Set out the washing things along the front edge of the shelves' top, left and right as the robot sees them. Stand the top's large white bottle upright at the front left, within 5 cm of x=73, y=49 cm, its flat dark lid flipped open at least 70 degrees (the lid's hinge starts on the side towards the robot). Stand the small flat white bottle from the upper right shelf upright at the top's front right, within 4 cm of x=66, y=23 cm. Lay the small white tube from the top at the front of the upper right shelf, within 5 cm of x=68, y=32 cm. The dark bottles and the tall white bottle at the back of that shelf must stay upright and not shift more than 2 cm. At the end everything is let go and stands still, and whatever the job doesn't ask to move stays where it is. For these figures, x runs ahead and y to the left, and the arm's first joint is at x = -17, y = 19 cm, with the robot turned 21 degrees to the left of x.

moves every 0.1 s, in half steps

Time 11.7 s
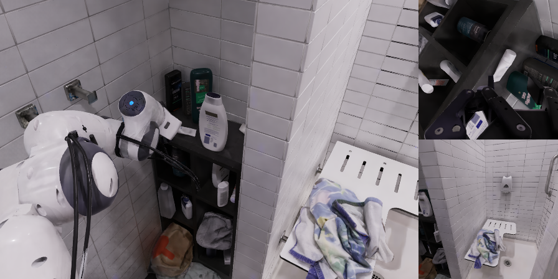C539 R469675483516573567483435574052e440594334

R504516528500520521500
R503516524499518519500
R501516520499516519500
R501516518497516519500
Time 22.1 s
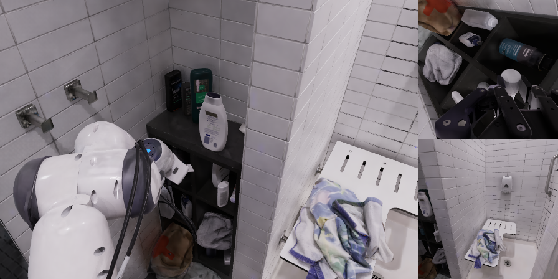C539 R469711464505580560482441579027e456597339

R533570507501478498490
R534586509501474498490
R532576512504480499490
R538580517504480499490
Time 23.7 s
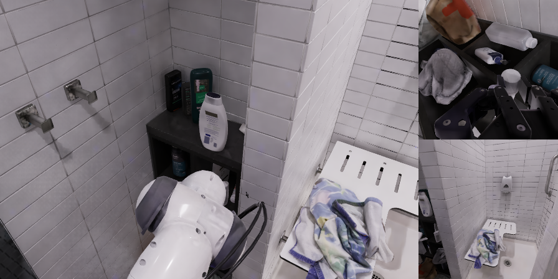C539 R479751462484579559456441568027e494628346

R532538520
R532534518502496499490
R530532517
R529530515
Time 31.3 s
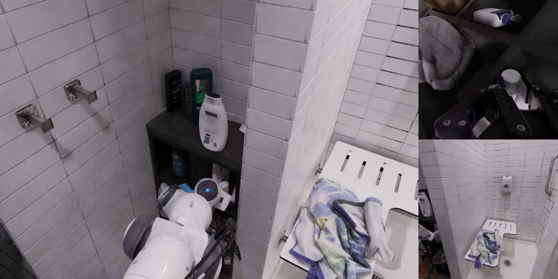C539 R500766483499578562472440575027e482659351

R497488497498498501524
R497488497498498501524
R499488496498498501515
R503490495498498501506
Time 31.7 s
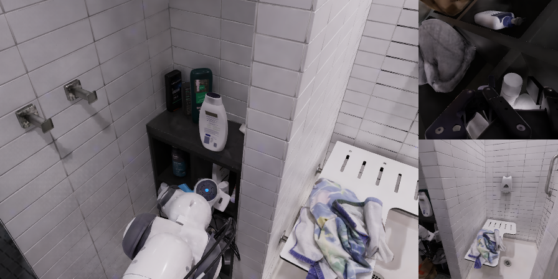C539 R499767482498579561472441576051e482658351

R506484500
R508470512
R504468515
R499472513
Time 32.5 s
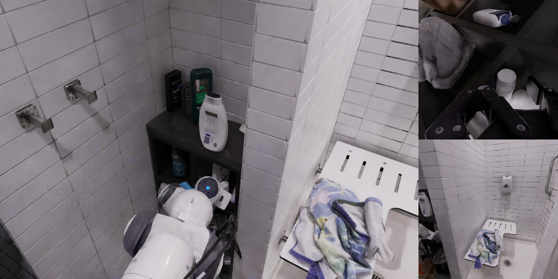C539 R500764483498579561472441576051e483656351

R499490482
R503468472
R505448465
R502426460502496491500
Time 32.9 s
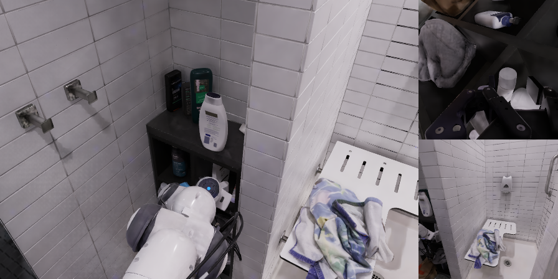C539 R500761480498579561472441576051e485649351

R499412457501494487500
R493386452499486475500
R491366446498480463500
R494350441498476455539
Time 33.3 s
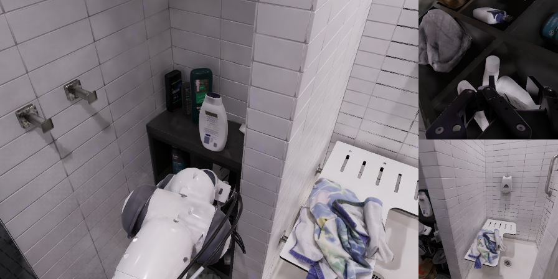C539 R499746476502579562461444573052e484632350

R492340440499474451539
R493334444499476451536
R494334450499476452526
R495332460500476456516
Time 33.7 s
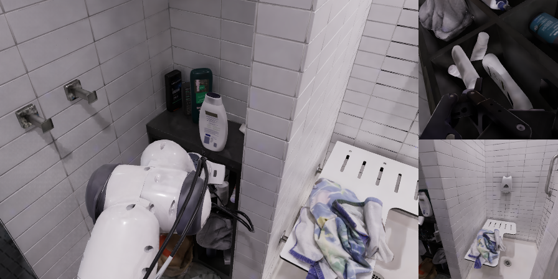C539 R499723470513578562441456567086e473610346

R494332471501476458507
R497334480500478461500
R497336488498478463500
R494338500499478465500
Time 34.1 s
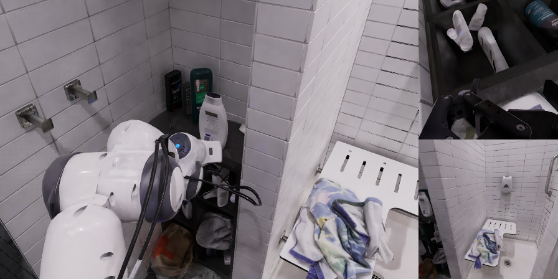C539 R500698467521574564427468561089e463594338

R493338506499478467500
R494340510499480467500
R494340514497480468500
R492338517498480469500
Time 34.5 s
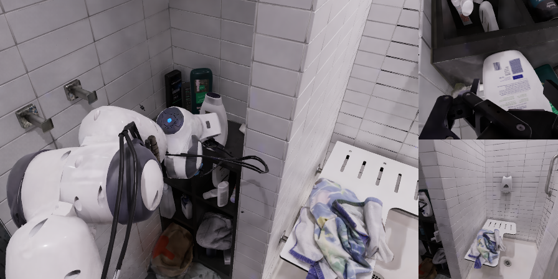C539 R502675468526571565419480555089e458585329

R489336522500480469500
R490334525500480471500
R491330529500480471500
R491328534500482471500
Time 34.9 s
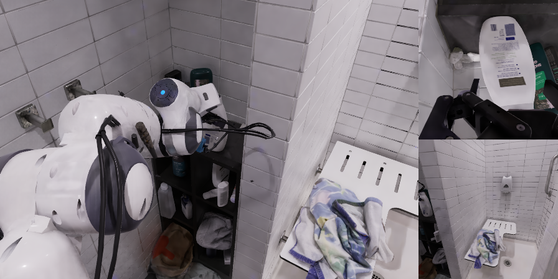C539 R503653468530568567413490548089e456578321

R491324536500482471500
R489372534502486477500
R486418531502490483500
R485458527501492487500
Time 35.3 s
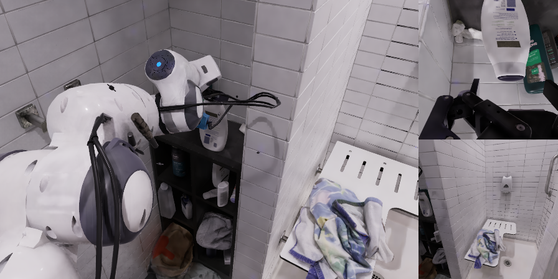C539 R503636469531566568411496545089e457575316

R485478529501494489500
R483478530501494489500
R483478530504494491500
R487480528502496491500
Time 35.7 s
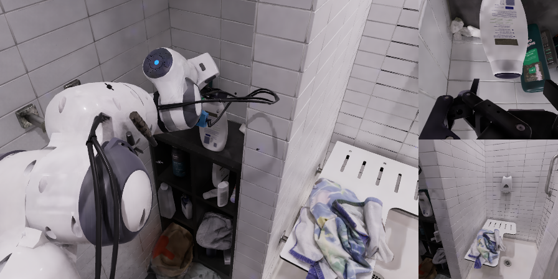C539 R502635470531566569410498543089e457575316

R494486522502498493500
R500494516
R505498509
R505500503
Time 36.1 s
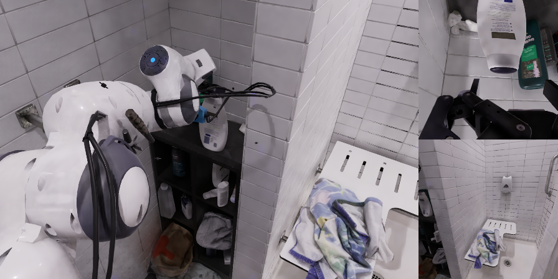C539 R501634473533564569409501542089e456576318

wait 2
R499500496
R497500497
R497500497
R497500497
R497500497
R497500497
R497500497
R502510508
R509520518
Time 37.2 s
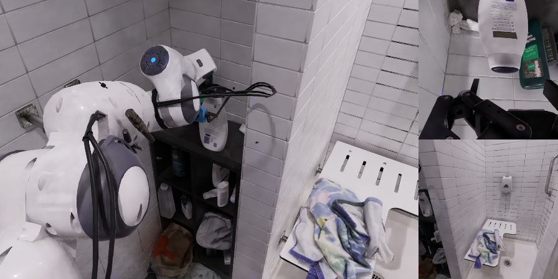C539 R502634473533564569409501542089e456577319

R518534535
R526546551
R529546559
R527540559
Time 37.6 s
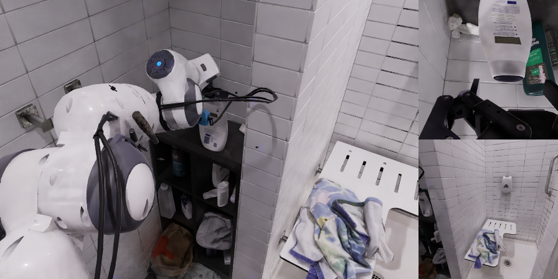C539 R504639476533565568410500543089e457580323

R522532556
R518526551
R515522548
R515522546
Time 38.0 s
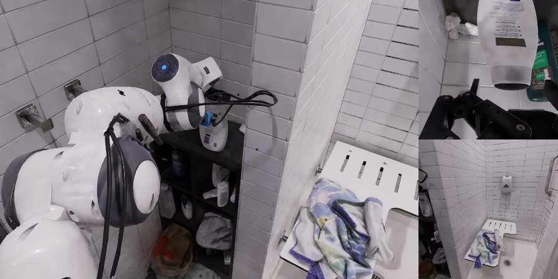C539 R506644481533565568410500544089e458584328

R516522543
R516522543
R514516536
R510510528
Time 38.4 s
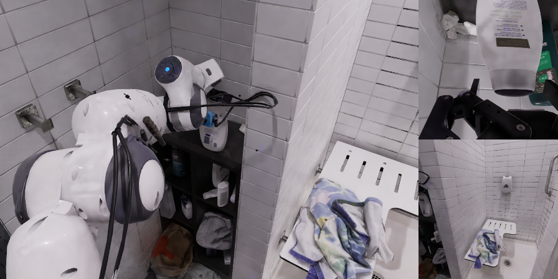C539 R508646484533565568410500544089e458587331

R508506523
R505502519
R505502517
R504502515
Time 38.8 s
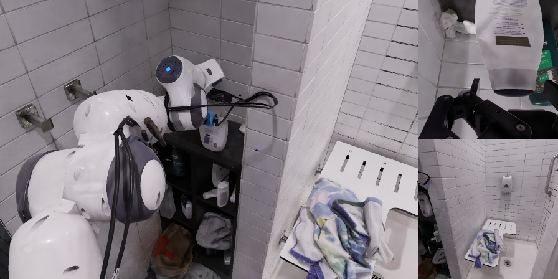C539 R508646485533565568410500543089e459588332

R506504513502496499460
R505504509502498499460
R502502506500498500460
R499500502500500500460
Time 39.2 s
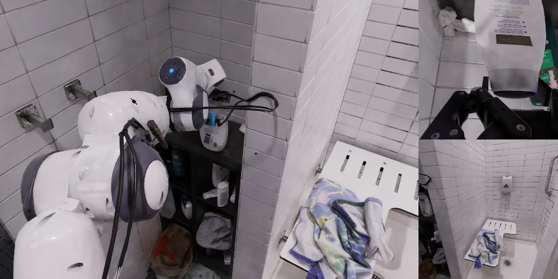C539 R509647487532564569409500542063e459589333

R498498501500500500460
R499498498500500500460
R499498498500500500460
R499498498500500500460
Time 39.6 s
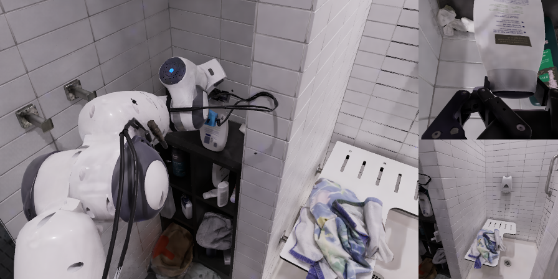C539 R509647487532564569409500542061e459589333

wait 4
R499490498
R499482498
R499468498
R499456496
R499462496
R502472491
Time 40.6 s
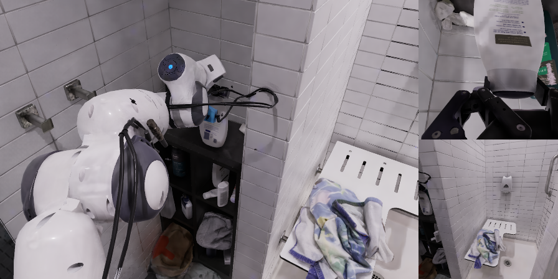C539 R508643488532563571409500542061e459589333

R501482489
R501488489
R501490489
R501490489
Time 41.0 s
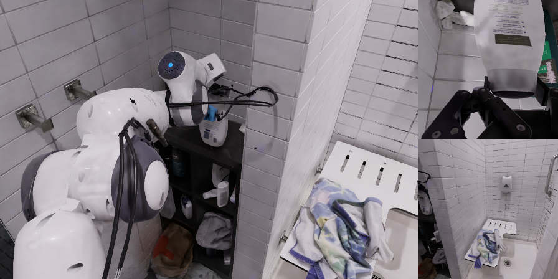C539 R508643488532563570409500542061e459589333

R501490489
R500492492
R500496494
hold
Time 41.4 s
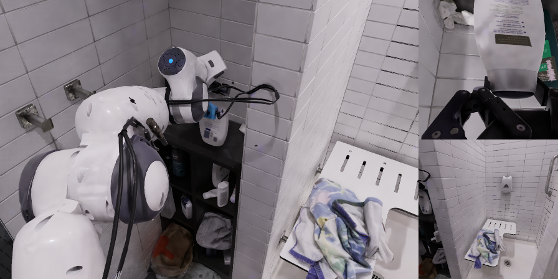C539 R509641487532564570409500542061e460588332

R499504498
R499506498
R499504498
R499504498
hold
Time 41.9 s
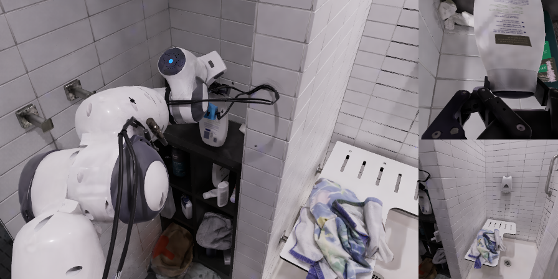C539 R508641487532565569409500542061e460588332

hold
hold
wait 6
R478498517500494500490
R457498533500486500490
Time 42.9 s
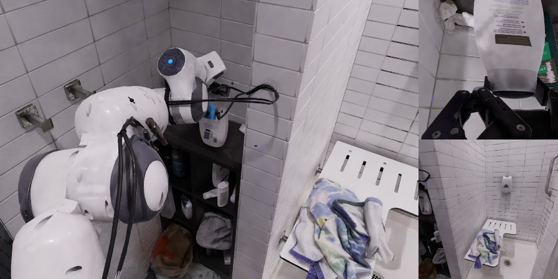C539 R508642487532565569409501542061e459588332

R435498551500478500490
R424496564501474502490
R441496564501478502490
R445500571501478504490
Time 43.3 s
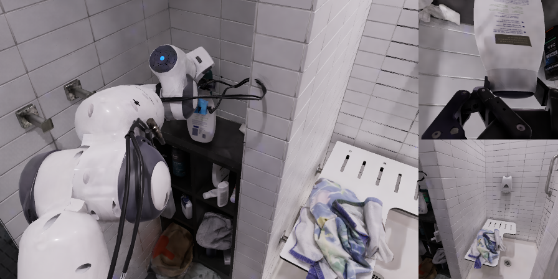C539 R496640492524564573404502529061e460589333

R444504576501478504490
R449508572501480504490
R446508575501480504490
R448508574501480504490
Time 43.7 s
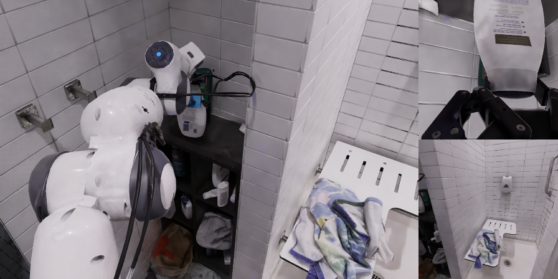C539 R486640500516564575402502519061e461594337

R453506571501480504490
R462510566502482506490
R472512557500486506490
R481514551500488506490
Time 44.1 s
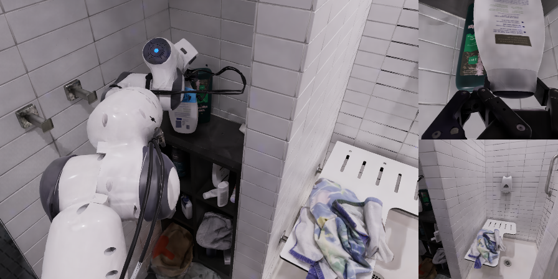C539 R478641506510565576401503510061e462599341

R491520542502492506490
R497522536502494506490
R502524529502496508490
R505524526502498508490
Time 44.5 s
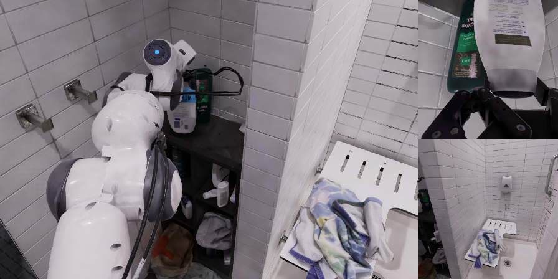C539 R477644508508565576400503507061e462603344

R506524521502498508490
R506522521502498508490
R505520519502500508490
R507512519504500507490
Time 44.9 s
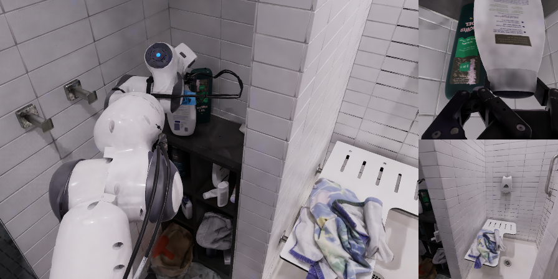C539 R477646509507566575400503507061e463605344

R507508519504500507490
R507504519504500507490
R507502519504500507490
R507504519504500507490
R507504519504500507490
